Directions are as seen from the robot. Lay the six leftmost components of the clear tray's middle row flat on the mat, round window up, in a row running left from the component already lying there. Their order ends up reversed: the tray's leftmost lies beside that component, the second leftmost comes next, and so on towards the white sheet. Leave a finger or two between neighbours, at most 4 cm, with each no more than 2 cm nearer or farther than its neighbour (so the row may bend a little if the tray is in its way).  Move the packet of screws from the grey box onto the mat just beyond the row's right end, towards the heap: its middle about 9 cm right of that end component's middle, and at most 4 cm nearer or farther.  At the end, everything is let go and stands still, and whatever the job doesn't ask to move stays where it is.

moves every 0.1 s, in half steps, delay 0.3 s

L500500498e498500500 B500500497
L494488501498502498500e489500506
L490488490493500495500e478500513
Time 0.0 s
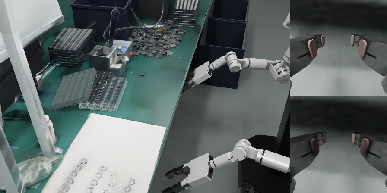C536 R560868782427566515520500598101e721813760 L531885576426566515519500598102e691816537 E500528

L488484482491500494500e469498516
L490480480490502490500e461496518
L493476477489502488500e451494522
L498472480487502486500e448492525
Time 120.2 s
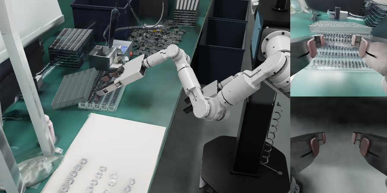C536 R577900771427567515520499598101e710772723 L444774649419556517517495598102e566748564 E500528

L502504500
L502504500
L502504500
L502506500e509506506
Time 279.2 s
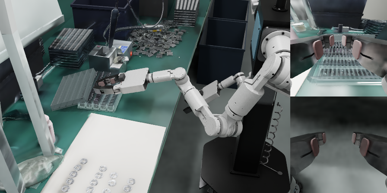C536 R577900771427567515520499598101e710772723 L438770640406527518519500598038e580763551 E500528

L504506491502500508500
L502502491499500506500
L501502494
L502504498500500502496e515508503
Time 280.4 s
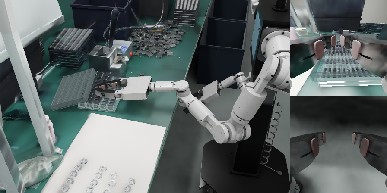C536 R577900771427567515520499598101e710772723 L439773638403518519520502598032e588769547 E500528

L500504498
L500504498500500502500
L500502498500500502505
L500502498500500500505
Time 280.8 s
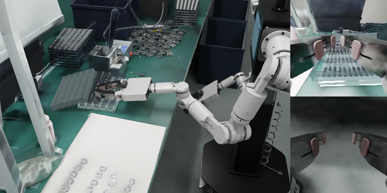C536 R577900771427567515520499598101e710772723 L439774637403518519520502598024e588769547 E500528

hold
hold
hold
hold
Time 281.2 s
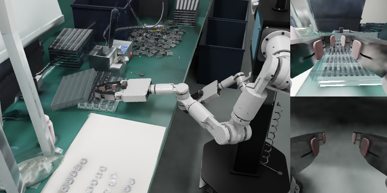C536 R577900771427567515520499598101e710772723 L439774637403517519520502598029e588770547 E500528

L500498500500500500506
hold
Le505502507
Le505502507
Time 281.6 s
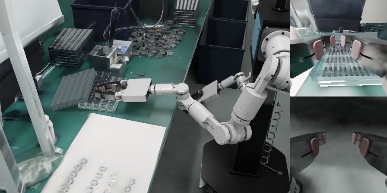C536 R577900771427567515520499598101e710772723 L439774637403517519520502598032e588770547 E500528

hold
L500500502500500500505
hold
hold
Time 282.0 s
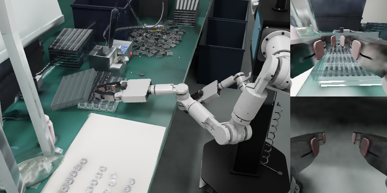C536 R577900771427567515520499598101e710772723 L439775636403517519519502598033e589770547 E500528

hold
L500498500500500500506
hold
hold
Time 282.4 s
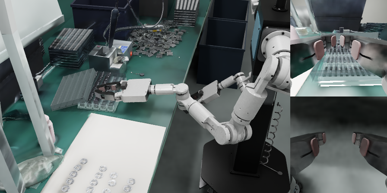C536 R577900771427567515520499598101e710772723 L439775637403517519519502598032e589770547 E500528

hold
hold
L500500500500500500505
hold
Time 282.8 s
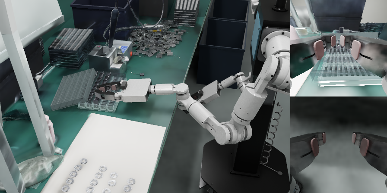C536 R577900771427567515520499598101e710772723 L439775637403517519519502598029e589770547 E500528

hold
hold
L500500500500500500505
L500500500500500500505
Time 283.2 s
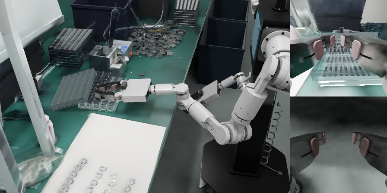C536 R577900771427567515520499598101e710772723 L439775637403517519519502598025e589770547 E500528

hold
hold
hold
L500498500500500500505
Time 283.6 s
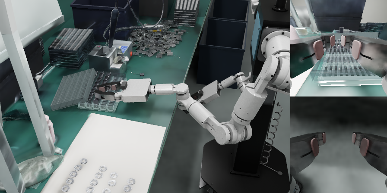C536 R577900771427567515520499598101e710772723 L439775637403517519519502598027e589770547 E500528

L500498500500500500505
hold
hold
hold
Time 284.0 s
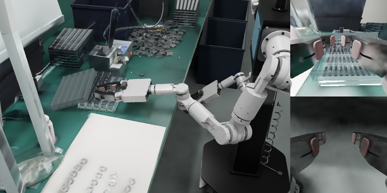C536 R577900771427567515520499598101e710772723 L439775637403517519519502598030e589770547 E500528

L500500500500500500505
L500500500500500500505
hold
hold
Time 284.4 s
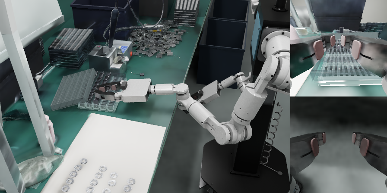C536 R577900771427567515520499598101e710772723 L439775637403517519519502598032e589770547 E500528

hold
L500498500500500500505
hold
hold
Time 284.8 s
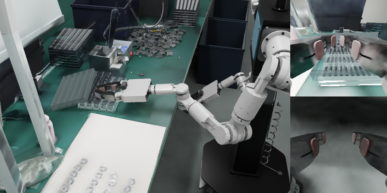C536 R577900771427567515520499598101e710772723 L439775637403517519519502598032e589770547 E500528

hold
hold
L500500500500500500506
hold
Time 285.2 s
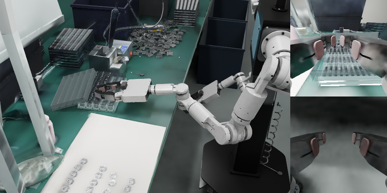C536 R577900771427567515520499598101e710772723 L439775637403517519519502598027e589770547 E500528

hold
hold
hold
L500500500500500500506
